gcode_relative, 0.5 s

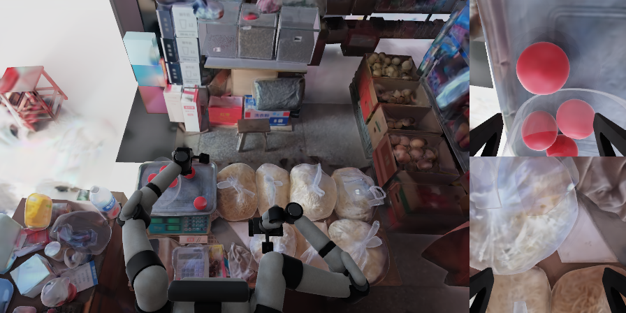R 307 -188 175, 2 -2 -100, -1 100 -2, 89. L 604 168 215, 15 10 -98, -99 -5 -15, 74. Camera -122 -46 1345, 57 -1 -82, 1 -100 2

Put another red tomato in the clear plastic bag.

T2 G91 G1 X7.2 Y-7.1 Z-15.3 A1.4 B0.7 C1.0 S76.1
